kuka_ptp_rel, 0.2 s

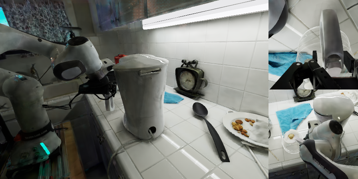R joints 24 -52 -56 -169 -21 145 -54, 362 -44 114, 34 38 -86, -74 67 0, 51. Camera 159 -707 403, 45 81 -37, 85 -52 -10

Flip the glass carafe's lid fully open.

PTP_REL {A1 -0.21, A2 0.15, A3 0.76, A4 0.20, A5 -0.04, A6 -0.47, A7 0.45}
GRIP(50.4)
